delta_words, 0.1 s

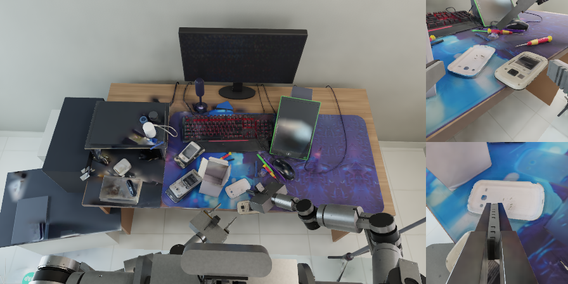R 141 1325 489, -61 65 44, 72 22 66, 0. L 41 1325 397, 65 25 72, 74 0 -68, 78. Camera 1402, -1 87 49, 100 1 0

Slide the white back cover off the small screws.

R right 1 down 3 away 5 cw 1 open 14 L right 0 close 1
